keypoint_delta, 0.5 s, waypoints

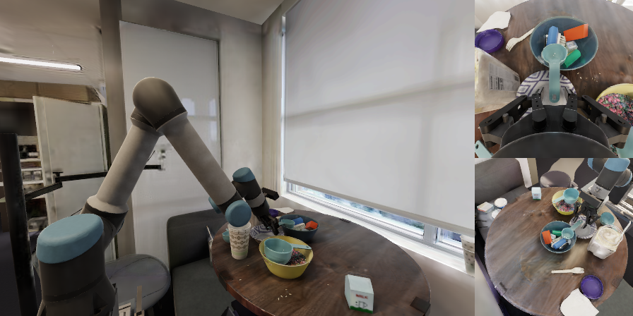R 142 372 756, 43 87 25, 49 0 -87, 46. Camera 430, 0 9 100, 100 1 0

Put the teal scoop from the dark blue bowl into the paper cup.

R502499500502500500502500500
